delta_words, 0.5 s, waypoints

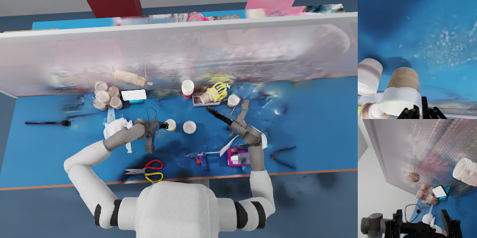R 135 892 316, -84 -7 54, 18 90 39, 69. L -101 1031 274, 31 89 33, -93 21 32, 4. Camera 1119, -2 96 28, 100 2 0

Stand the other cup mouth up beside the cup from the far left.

R right 0 open 1 L down 2 near 2 tipaway 5 cw 8 tipleft 6 close 4
